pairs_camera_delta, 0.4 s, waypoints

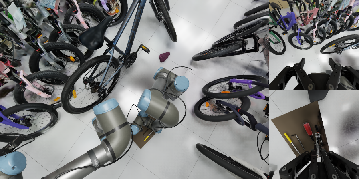R 51 343 1345, 17 10 98, -44 -88 17, 12. L -593 259 671, -29 -18 94, 78 -61 13, 88. Camera 1579, 0 -20 -98

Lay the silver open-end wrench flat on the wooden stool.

R: position x=+30 y=+41 z=+33 rotation rx=+0.1 ry=-1.7 rz=-11.9 grip=-11 | L: position x=+0 y=+0 z=+0 rotation rx=+0.0 ry=-0.1 rz=-0.1
